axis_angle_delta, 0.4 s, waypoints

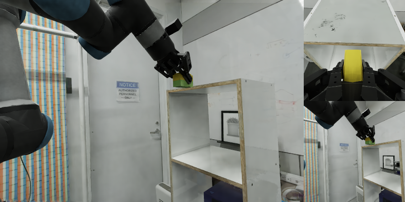R 526 -120 315, 74 5 -67, 6 -100 0, 30. Camera 160 -462 235, 57 82 3, 82 -57 -4

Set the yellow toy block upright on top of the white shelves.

position: 9.6 0.4 5.7; rotation: -0.16 -0.83 -0.53 0.1; gripper: 0.0
